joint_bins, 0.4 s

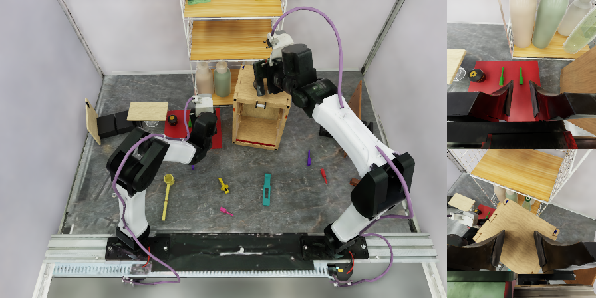R joints 25 94 91 -25 2 0, 436 -99 289, 82 36 -45, 40 -92 0, 70. L joints -34 112 53 35 -35 -13, 452 107 64, 94 6 -32, 6 -100 0, 36. Camera -189 12 955, 50 2 -87, 0 -100 -3

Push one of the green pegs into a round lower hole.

128 129 130 126 128 129 213 128 129 128 129 128 128 111
